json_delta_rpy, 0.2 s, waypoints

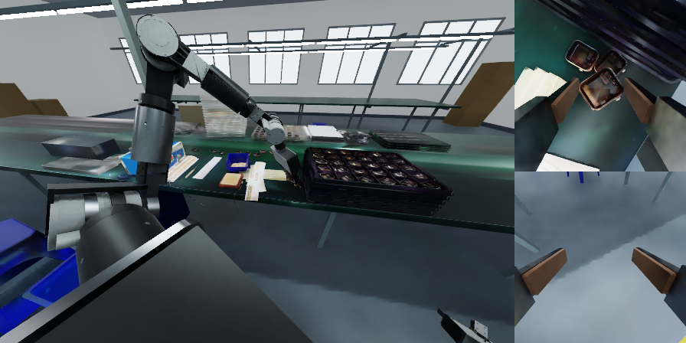R 711 -447 -342, 76 4 -65, 3 -100 -2, 74. L 638 266 49, 37 -20 -91, -46 -89 0, 51. Base. Head 40 33. Camera 114 36 437, 64 54 -55, 64 -77 0

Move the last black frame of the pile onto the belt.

{"right": {"position": {"x": 0.0, "y": 0.2, "z": -0.1}}, "left": {"position": {"x": 30.0, "y": 46.9, "z": 0.7}, "rotation": {"roll": 0.1, "pitch": 0.0, "yaw": -0.1}, "grip": 0.34}, "head": {"pan": -0.1, "tilt": -0.1}}
